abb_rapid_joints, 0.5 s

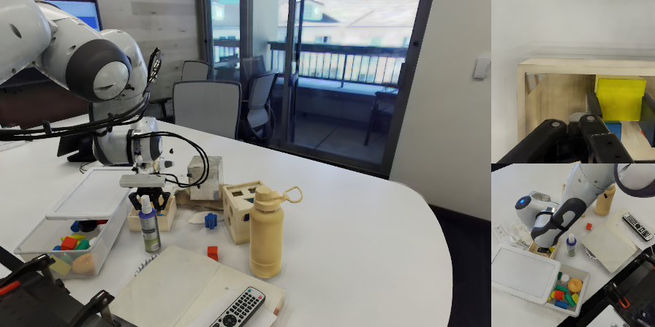R joints -9 66 26 -92 -42 136 8, 572 163 36, -16 -8 -98, -53 85 2, 32. Camera 7 -536 648, 78 45 -44, 50 -87 -1
MoveAbsJ [-9.0,65.9,26.5,-91.9,-42.4,136.0,7.6], vmax, fine, tool0;
g_MoveTo 32.3;

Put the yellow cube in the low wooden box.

MoveAbsJ [-9.0,65.9,26.5,-91.8,-42.5,136.0,7.8], vmax, fine, tool0;
g_MoveTo 47.3;
